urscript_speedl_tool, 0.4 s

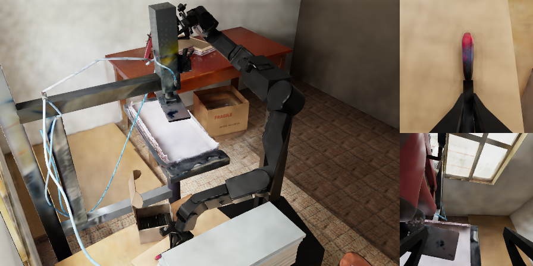R -137 566 1670, -87 39 -32, -43 -26 86, 99. L -108 1222 960, -37 89 -28, -60 0 80, 12. Camera 1330, 0 56 83, 100 0 0

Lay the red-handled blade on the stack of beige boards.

speedl(in_tool([0.000, 0.000, 0.000, 0.00, 0.00, 0.00]), a=5) # right
rq_move(3) # right
speedl(in_tool([0.000, 0.001, 0.000, 0.00, 0.00, -0.01]), a=5) # left
rq_move(188) # left
